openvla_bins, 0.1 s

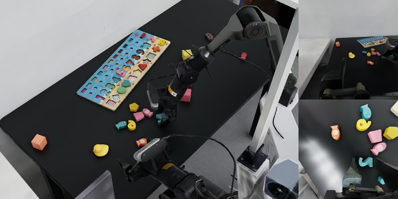R 41 65 1407, -35 68 64, -21 -73 65, 53. L -38 151 1128, -62 -33 71, 76 -49 43, 100. Camera 1117, -1 -66 -75

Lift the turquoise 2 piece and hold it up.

128 128 128 128 127 127 132 128 128 128 128 128 128 255
